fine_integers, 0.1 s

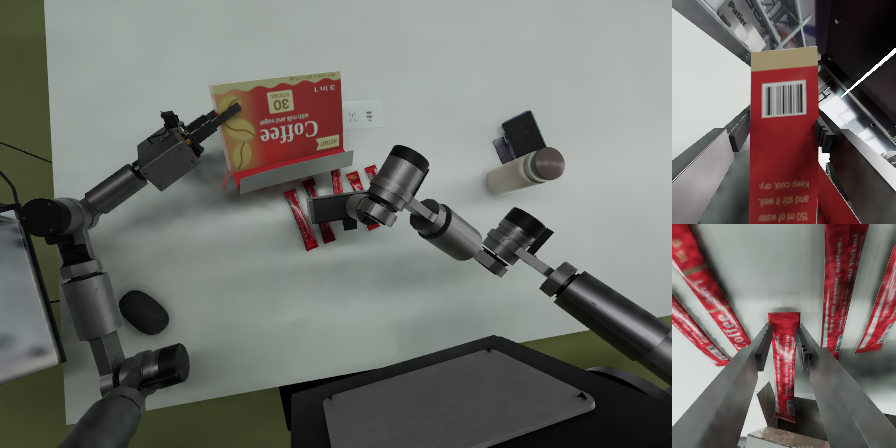R 438 -23 20, 22 -2 -98, 6 100 -1, 22. L 621 160 167, 46 -89 3, -58 -28 77, 45. Base. Camera 342 104 723, 6 -15 -99, -22 -97 13
43766,-2294,2043,910,29197,-231,2198,62080,15996,16662,16113,-1750,9180,4518,0,0,0

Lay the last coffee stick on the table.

42529,-2239,2145,931,29661,-267,0,62081,15996,16662,16113,-1749,9180,3866,-3,-7,-5
